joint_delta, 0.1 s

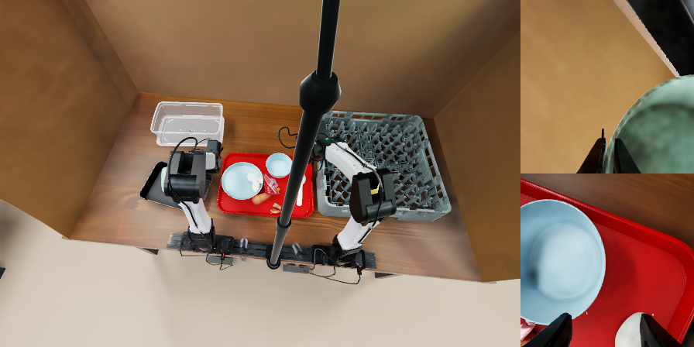R joints 19 100 70 -36 -11 -1, 368 -86 118, 30 32 -90, 41 -89 -18, 41. L joints 4 101 44 -20 -80 57, 270 429 134, 0 98 -17, -68 -13 -72, 7. Camera -178 43 992, 47 3 -88, 9 -100 1

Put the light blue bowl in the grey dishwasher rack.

R505510498512501504499 L500500500498500499493
